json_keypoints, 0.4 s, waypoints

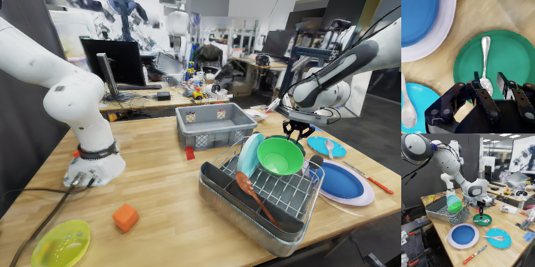R 675 -64 69, -2 0 -100, 70 72 -1, 36. Camera 177 574 527, 80 -25 -55, -28 -96 3
{"arm": {"points": [677.3, -63.6, 189.2, 656.1, -83.6, 69.5, 694.8, -43.6, 68.9]}}

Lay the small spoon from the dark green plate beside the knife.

{"arm": {"points": [683.2, -65.6, 133.4, 663.7, -85.7, 13.5, 702.4, -45.6, 13.4]}}
